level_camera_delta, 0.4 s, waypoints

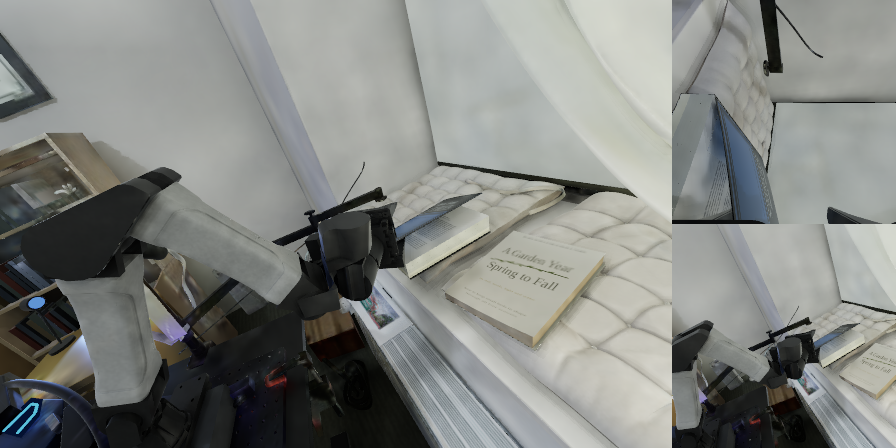R 30 260 442, 29 12 95, 7 -99 11, 74. Camera 446, -17 43 88, 93 37 0

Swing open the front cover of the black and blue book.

R486434555501507497500
